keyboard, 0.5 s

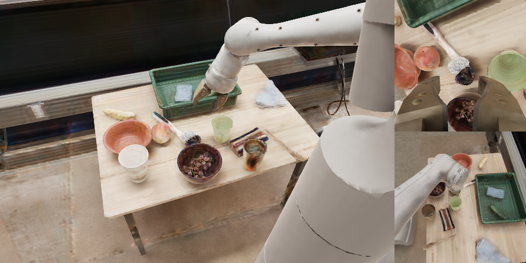R 26 596 687, -39 92 -1, 92 39 -3, 79. Camera 754, 0 72 69, 100 0 0

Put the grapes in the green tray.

> a8 f24 s98 k3 e21 l16 x1
